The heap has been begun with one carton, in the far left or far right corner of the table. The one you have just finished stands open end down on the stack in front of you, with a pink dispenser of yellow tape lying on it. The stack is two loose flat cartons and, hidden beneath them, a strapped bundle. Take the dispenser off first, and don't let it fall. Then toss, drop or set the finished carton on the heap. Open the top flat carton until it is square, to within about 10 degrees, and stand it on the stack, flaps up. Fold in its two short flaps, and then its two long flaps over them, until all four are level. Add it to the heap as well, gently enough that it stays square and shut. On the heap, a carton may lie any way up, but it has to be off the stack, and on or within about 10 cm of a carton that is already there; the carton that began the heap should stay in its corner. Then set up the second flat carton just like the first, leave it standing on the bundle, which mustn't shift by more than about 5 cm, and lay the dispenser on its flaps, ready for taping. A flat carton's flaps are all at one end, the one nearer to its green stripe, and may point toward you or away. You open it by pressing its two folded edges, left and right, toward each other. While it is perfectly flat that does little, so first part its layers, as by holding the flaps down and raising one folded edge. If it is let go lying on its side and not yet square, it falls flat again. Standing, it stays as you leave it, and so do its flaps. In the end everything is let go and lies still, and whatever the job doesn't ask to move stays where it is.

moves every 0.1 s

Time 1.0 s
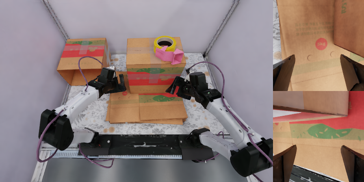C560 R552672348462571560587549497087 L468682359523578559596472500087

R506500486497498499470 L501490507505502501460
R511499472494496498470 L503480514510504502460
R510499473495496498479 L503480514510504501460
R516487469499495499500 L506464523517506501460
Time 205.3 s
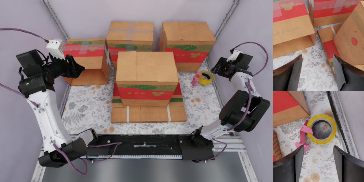C560 R629670386510563577596516475056 L427619356533538586594490468058

R520532513504505488500 L505500499499504499500
R517527511504505489500 L505501500499503498500
R513520511504503490500 L505502500499503498500
R509519511504502490500 L505503500498503498500
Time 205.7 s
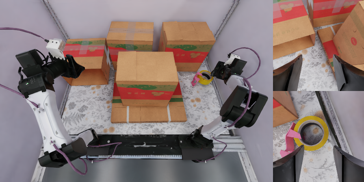C560 R635680388519561577595509469056 L427618356534538586594491467058

R506520509502502492500 L504503500498503498500
R504519507502501493500 L503503501499502498500
R503515506502501494500 L502501501
R503513505502501494500
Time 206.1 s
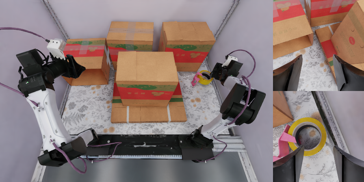C560 R636685390524560577594505467056 L428619356536539585593488465058

R502513504501501495500
R501514504501500495500
R501515503500500495500
R500514502500500496500
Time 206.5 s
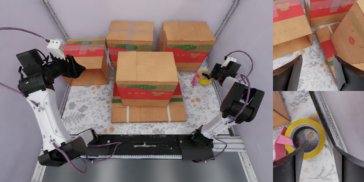C560 R637688391526559577594503466056 L428619356537538585593488465058

R499510501500500496500
R499507501500499497500
R499506500501499497500
R498506500500499497500
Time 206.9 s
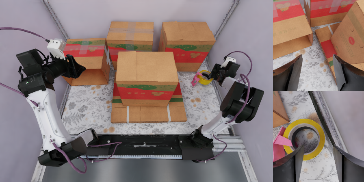C560 R637688391526558577594503466056 L428619356537538585593488465058

R498506500500499497500
R498506500
R499504500
hold
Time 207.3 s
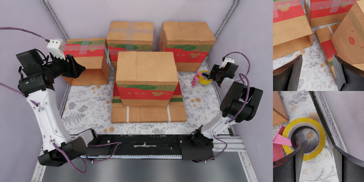C560 R637690391527558577594501467056 L428618356537538585593489465058

hold
hold
hold
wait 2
R504499508504500499500
